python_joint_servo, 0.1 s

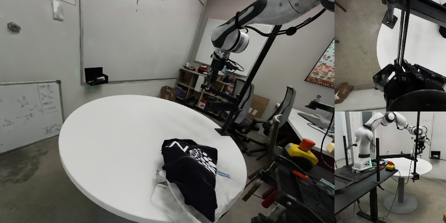R joints -18 50 -24 -75 21 120 -38, 611 -417 123, 0 1 -100, 11 99 1, 18. Camera 378 452 274, 43 -80 -41, -79 -56 26
arm.servo_j([-0.308, 0.869, -0.420, -1.312, 0.370, 2.099, -0.656])
arm.gripper.move(0.018)

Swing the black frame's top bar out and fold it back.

arm.servo_j([-0.237, 0.771, -0.395, -1.477, 0.337, 2.175, -0.772])
arm.gripper.move(0.000)
